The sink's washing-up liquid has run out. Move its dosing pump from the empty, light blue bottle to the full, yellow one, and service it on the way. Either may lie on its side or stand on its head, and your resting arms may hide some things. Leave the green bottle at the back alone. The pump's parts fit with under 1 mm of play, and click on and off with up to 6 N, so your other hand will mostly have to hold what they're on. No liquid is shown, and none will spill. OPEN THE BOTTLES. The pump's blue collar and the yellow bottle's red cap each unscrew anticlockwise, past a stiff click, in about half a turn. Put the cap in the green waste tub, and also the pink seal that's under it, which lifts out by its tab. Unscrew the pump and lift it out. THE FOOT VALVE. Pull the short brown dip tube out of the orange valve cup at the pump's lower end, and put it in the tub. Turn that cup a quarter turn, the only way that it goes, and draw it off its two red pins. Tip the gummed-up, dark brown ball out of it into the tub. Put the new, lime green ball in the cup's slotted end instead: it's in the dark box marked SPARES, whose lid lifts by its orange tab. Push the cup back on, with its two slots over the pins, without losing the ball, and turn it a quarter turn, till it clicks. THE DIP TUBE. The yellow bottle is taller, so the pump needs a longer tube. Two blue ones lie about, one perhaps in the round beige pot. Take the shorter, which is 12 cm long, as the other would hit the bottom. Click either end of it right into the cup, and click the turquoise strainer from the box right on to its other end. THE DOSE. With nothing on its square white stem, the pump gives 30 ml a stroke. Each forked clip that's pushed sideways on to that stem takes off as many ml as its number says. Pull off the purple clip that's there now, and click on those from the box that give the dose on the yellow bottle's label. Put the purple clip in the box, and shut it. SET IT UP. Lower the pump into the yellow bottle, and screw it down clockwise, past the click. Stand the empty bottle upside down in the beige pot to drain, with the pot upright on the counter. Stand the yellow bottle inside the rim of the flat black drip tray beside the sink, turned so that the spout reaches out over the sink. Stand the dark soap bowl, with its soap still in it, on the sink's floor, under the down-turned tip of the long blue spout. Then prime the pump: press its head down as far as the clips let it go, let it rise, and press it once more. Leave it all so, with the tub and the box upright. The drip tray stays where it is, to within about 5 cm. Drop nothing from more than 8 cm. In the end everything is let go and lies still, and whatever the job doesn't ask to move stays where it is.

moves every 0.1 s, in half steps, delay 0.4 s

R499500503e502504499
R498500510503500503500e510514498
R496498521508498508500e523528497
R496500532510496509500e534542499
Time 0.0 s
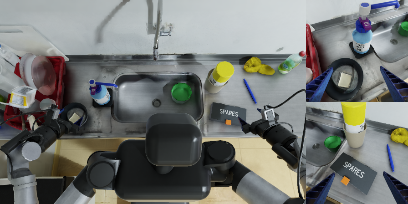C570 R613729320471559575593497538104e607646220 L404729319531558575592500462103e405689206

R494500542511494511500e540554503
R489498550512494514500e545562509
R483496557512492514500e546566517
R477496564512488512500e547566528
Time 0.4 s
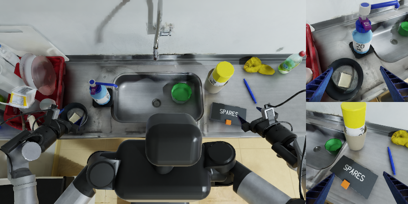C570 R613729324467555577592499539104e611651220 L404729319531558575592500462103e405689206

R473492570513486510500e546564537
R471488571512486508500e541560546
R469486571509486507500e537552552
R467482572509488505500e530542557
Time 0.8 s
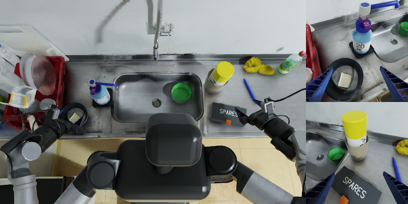C570 R609728335458545579589505545104e620664224 L404729319531558575592500462103e405689206

R470478567509488501500e526532556
R474476561508488499500e519524555
R477476553507490497500e515516550
R482478544505492496500e510510539
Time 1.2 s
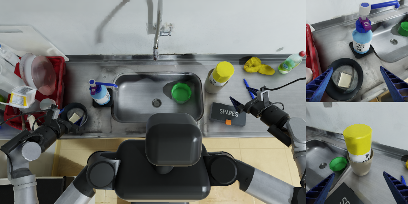C570 R603725350448537577584506554104e627674234 L404729319531558575592500462103e405689206

R487482531503496497500e506504530
R492488518e502502516
R499498507e501500508
hold
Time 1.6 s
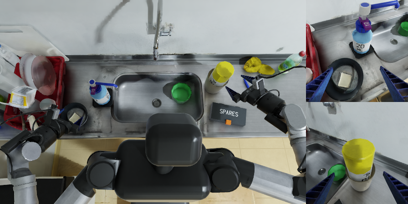C570 R598721361443534575580501560104e631678243 L404729319531558575592500462103e405689206

hold
hold
hold
hold
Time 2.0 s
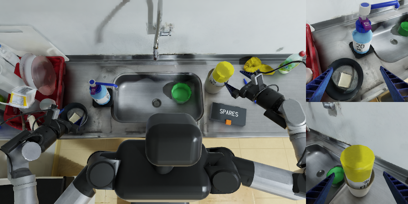C570 R597719363443534575579500561104e631678247 L404729319531558575592500462103e405689206

hold
R493504509
R485508517500498500500
R482508518
R484508520
R485506517
R486504514
R489504511
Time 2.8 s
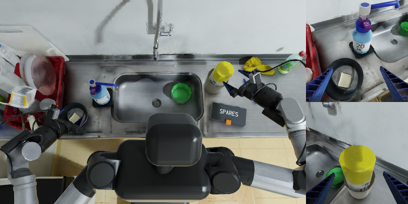C570 R595721366442534574579500561104e632678249 L404729319531558575592500462103e405689206

R489504511
R489504511500498500500
R491502510
R493502509
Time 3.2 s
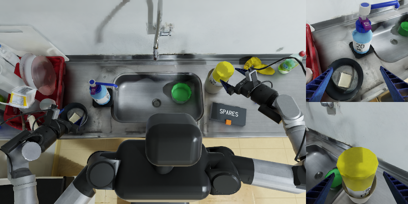C570 R592722369442534574579500561104e632677253 L404729319531558575592500462103e405689206

R493502509
R492502508
R492500508
R494500507
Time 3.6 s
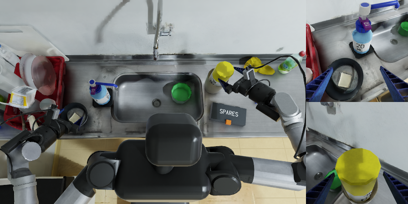C570 R591723371442535574579500562104e632676255 L404729319531558575592500462103e405689206

R494500507
R496500506
R495500504
R495500504
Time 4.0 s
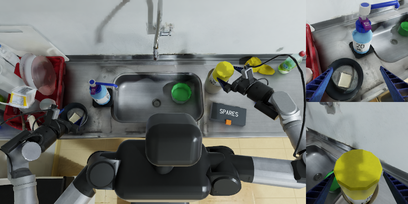C570 R589724373442535574579500562104e632676257 L404729319531558575592500462103e405689206

R495500504
R495498504502498499500
R495500504
R495500504
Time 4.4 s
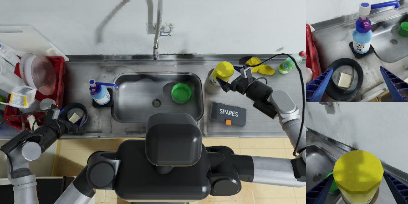C570 R589724373442535574579500562104e632676258 L404729319531558575592500462103e405689206

R495500504
R496498506
R497498503
R497500503
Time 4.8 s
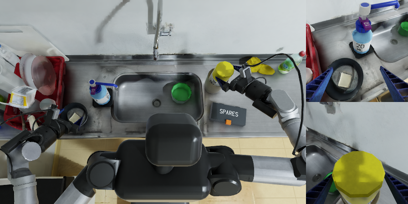C570 R588725374442534573578500562104e632675259 L404729319531558575592500462103e405689206

R495500504
R497498503
hold
hold
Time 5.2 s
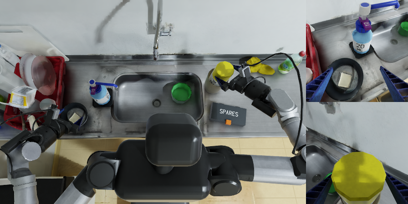C570 R587725375442534574578500562104e632675260 L404729319531558575592500462103e405689206

hold
hold
hold
hold
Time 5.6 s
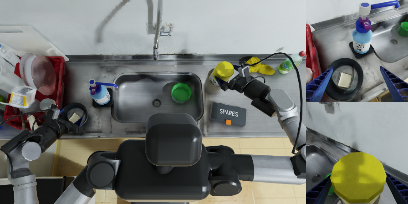C570 R587725375442534574578500562104e632675261 L404729319531558575592500462103e405689206

hold
R500500500500498500460
R500500500500498500460
R501500502500500500460
R501500502500502500460
R500500500500500500460
R500500500500500500460
hold
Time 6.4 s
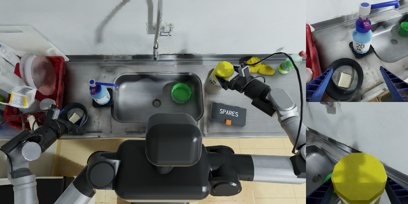C570 R587725375441534573578500563088e632675261 L404729319531558575592500462103e405689206

hold
hold
hold
R500494500e500500500
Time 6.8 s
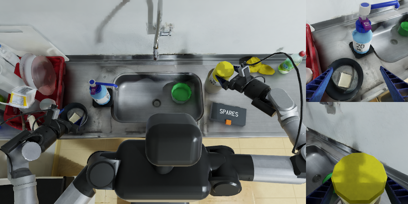C570 R587725375441534573578500563088e632675261 L404729319531558575592500462103e405689206

R500480500e499496498
R499458503501498502490e500492494
R493434505e498488494
R497420508505498502490e499484492
R496422506e496484491
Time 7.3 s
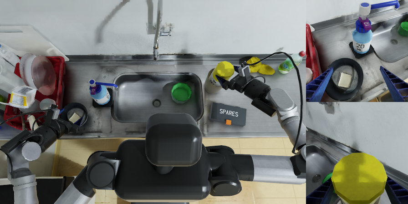C570 R588725375442535573579500562088e632674260 L404729319531558575592500462103e405689206

R497430503e497484493
R497440503504502498490e497486493
R497458503e498492494
R495472504e499498498
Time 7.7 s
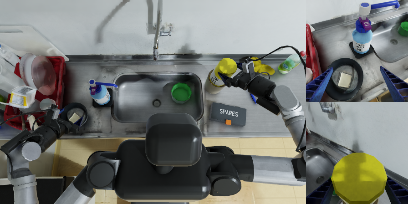C570 R587714375440535572578502563088e631672259 L404729319531558575592500462103e405689206

R499482503
R500484504
R500484504
R498484505
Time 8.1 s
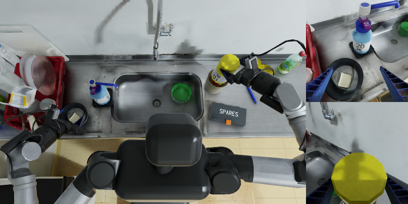C570 R587708375441536573578501563088e631670258 L404729319531558575592500462103e405689206

R498484505
R497486503
R499490503
R501494502
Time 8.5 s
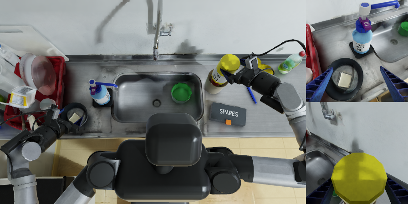C570 R587707375441536573578501563088e631670258 L404729319531558575592500462103e405689206

hold
hold
R498484501e500498500
R498446501e498494501
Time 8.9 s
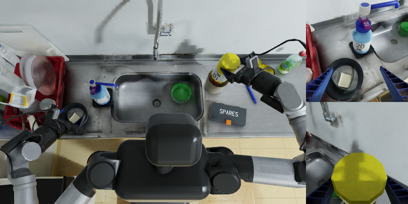C570 R587706375441535573578500563088e631670258 L404729319531558575592500462103e405689206

R500418500e498490501
R503430501e498490501
R504470500e498494501
R504498500
R503504501
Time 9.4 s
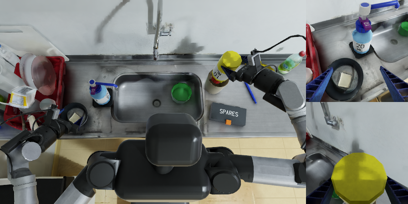C570 R586696375441535573578501563088e631669258 L404729319531558575592500462103e405689206

hold
hold
hold
hold
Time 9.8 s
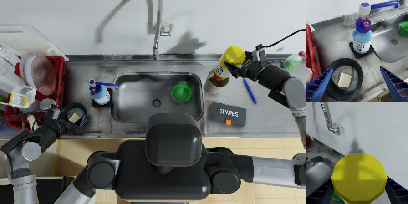C570 R587692375441534573578500563088e630669258 L404729319531558575592500462103e405689206

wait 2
Re500500500
R497500499e501502502
R497498497501498502490e503506501
R496500495502496504490e503512501
R498500494502494504490e503516501
R495498493500494504490e503518503
R490498491500494506490e504522505
R484498492500492506490e505524507
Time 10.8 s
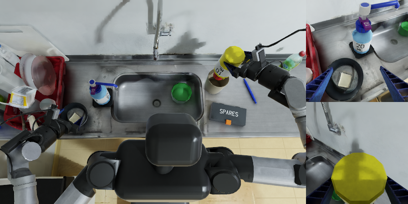C570 R586692375440533572577500564088e631670258 L404729319531558575592500462103e405689206

R477502492500488506490e503526512
R471500493502486506490e503526518
R464502491500484506490e502528521
R455502491500482506490e500528526
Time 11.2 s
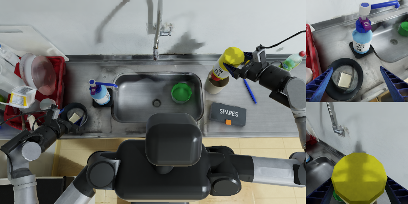C570 R584692373435531569573503568088e631674259 L404729319531558575592500462103e405689206

R448502489500480506490e500526530
R441502488502476504490e498524536
R436502486502474504490e495520541
R431502486501474502490e493518544
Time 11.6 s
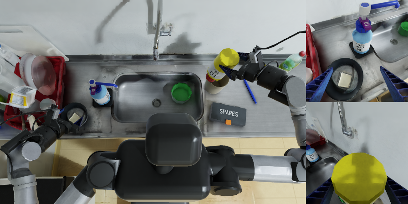C570 R577692371426527561565505576088e632679263 L404729319531558575592500462103e405689206

R428500483500474500490e491514545
R427500481500472500490e488508548
R431500479501472497490e485502547
R432500477500472496490e484498546
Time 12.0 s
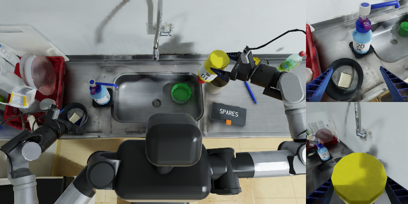C570 R564692368416525548550506586088e631683271 L404729319531558575592500462103e405689206

R436500477501474493490e484494544
R442502476501476493490e484492539
R449502476501478493490e484490535
R456502477501480493490e485488530
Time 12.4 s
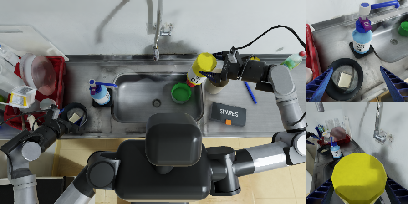C570 R550692364409526531533504594088e628684280 L404729319531558575592500462103e405689206

R464502481501484493490e487488525
R470502485500488494490e489490520
R478504488500490496490e491492515
R488504492500494496490e495494509
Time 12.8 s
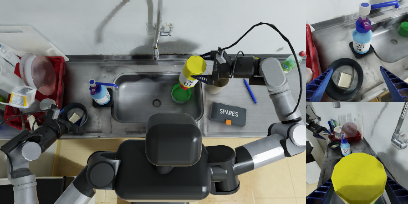C570 R540692360406531516518501598088e625682287 L404729319531558575592500462103e405689206

R494502496e497498503
R497502497
R498504496
R499504498
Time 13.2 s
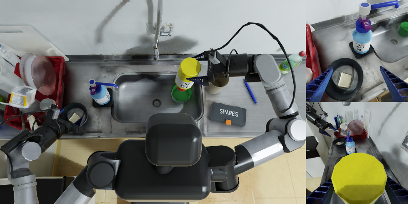C570 R536692358407534511511500599088e624680290 L404729319531558575592500462103e405689206

R499504498
hold
hold
hold
L503504501e500502500
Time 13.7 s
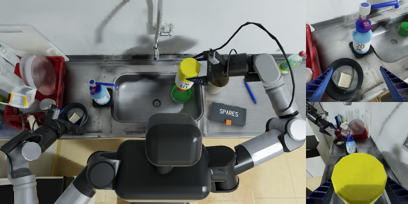C570 R536692357407534510511500599088e624680291 L404729319531558575592500462103e405689206

L510512504500500496500e500512500
L524524511502500490500e501524502
L537536517505498485500e503534501
L552544521508500482500e503542503
L567546526509502479500e504550505
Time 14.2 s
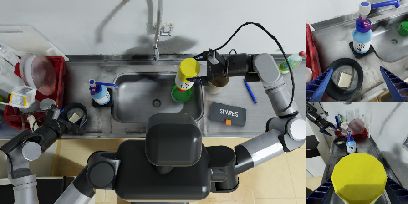C570 R536693357407535510511500599088e624680291 L405730320532558575592499462103e405690206

L583542528509502475500e504556509
L600536532510504472500e507560512
L612528533512506471500e507564517
L622516531514506470500e510564520
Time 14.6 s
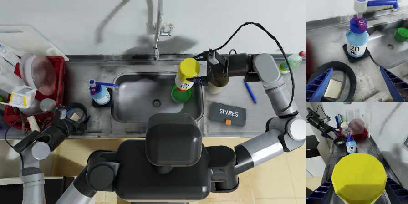C570 R536693357407535510511500599088e623680291 L414739324538551578592490462103e405698207

L627502529513508469500e511562521
L629488524513510469500e511558526
L623478520514510470500e513554525
L614470513513508473500e513548525
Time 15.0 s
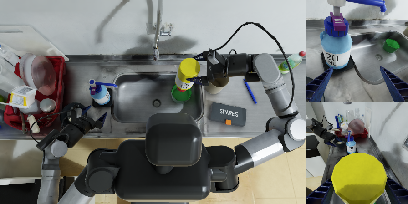C570 R536693357407535510511500599088e623680291 L439745331550533580586473458103e407712211

L599466508510508476500e512540523
L582466505509508479500e510534520
L560470503509506485500e509526516
L535482501505504491500e506514508
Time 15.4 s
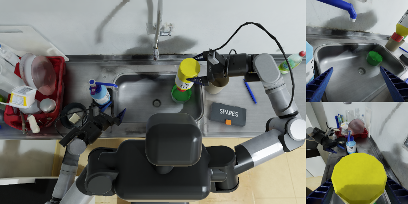C570 R536693357407535510511500599088e623680291 L461742335558517579578462451103e410721214

L514492498e502506504
L504496500
hold
hold
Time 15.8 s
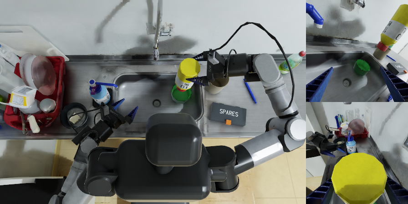C570 R536693357407535510511500599088e623680291 L473737336563506577571456445103e411726217

hold
L502498504e499502503
L507498512501498497500e496508512
L512498523504498494500e494516526
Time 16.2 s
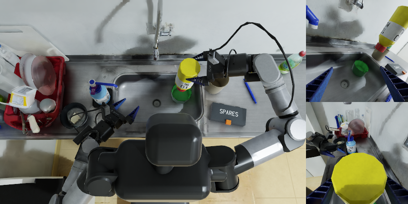C570 R536693357407535510511500599088e623680291 L474736336563506577571456445103e411727219

L521500535505500491500e491524541
L529500544504498490500e489530557
L540496548506500489500e489532567
L551494550509502490500e490534580
L561492552509502490500e492530590
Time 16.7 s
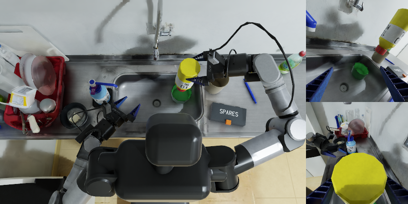C570 R536693357407535510511500599088e623680291 L476736340562502578570455445103e410730224

L570490549511504491500e493526598
L577486544515506494500e497518606
L583486537516508496500e498510609
L585482527519512499500e501500612
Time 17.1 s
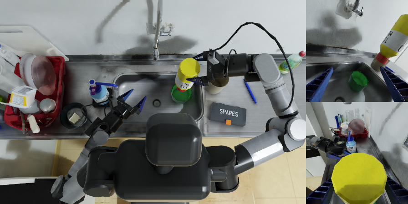C570 R536693357407535510511500599088e623680291 L486734351562492578566452443103e408736239

L583480517522512500500e505490611
L578478511525512503500e506480608
L574478501528514504500e508472603
L565478494528516505500e510466596
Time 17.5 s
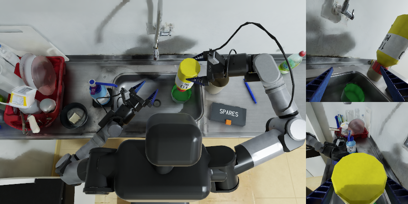C570 R536693357407535510511500599088e623680291 L502730359565480573561457434103e408738261

L556480488529516507500e510460587
L546480485529516507500e511456578
L538484482528516505500e512456569
L527488482526516506500e511456558
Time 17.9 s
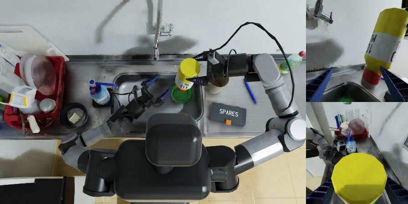C570 R536693357407535510511500599088e623680291 L517725359572468561555472421103e409733282

L519492483523514508500e509460546
L512492488518510506500e508466534
L509494490512508504500e506476524
L504498494508506503500e504486514
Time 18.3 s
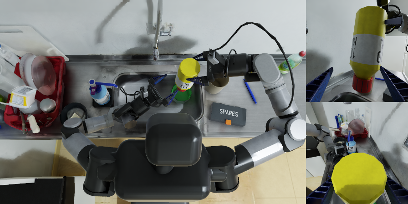C570 R536693357407535510511500599088e623680291 L525721355580460545545491411103e411725296

Le502494506
hold
hold
hold
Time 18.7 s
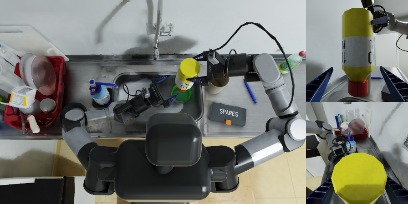C570 R536693357407535510511500599088e623680291 L527719353584458535540502408103e413720302

hold
L530488515e523508514
L588462539e566516538
L602448537e577514544
L554466516e542504523
L510494504
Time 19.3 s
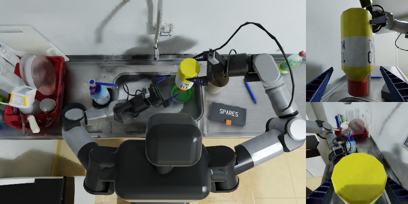C570 R536693357407535510511500599088e623680291 L529719354584459536540502408103e415720304

hold
hold
hold
L500500500499500498460
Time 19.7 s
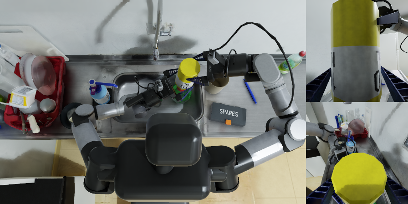C570 R536693357407535510511500599088e623680291 L542712359584458535539502408103e424721308

L500500500499500498460
L500502500498500501460
L500502500498500501460
L500500500500500500460
L500500500500500500460
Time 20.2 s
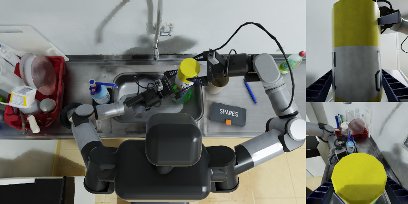C570 R536693357407535510511500599088e623680291 L542712359584458535539502408088e424721308

hold
hold
hold
hold
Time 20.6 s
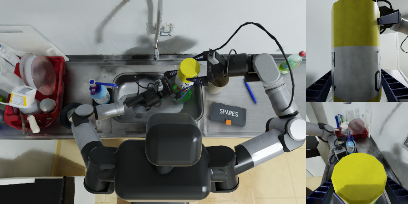C570 R536693357407535510511500599088e623680291 L542712359584458535539502408088e424721308

R500500500500500500516
R500500500500500500516
R500502500500500500513
R503512501 L498478501504500494490
R502512499 L500480500
R502508499 L502488499
R502506499 L500494500
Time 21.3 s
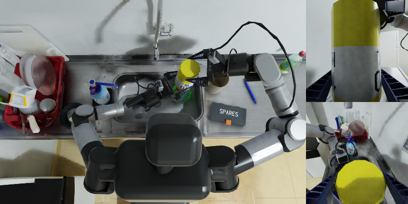C570 R535691357406533510511499599102e623680291 L542715359585460536540501408088e423721308

hold
hold
hold
hold
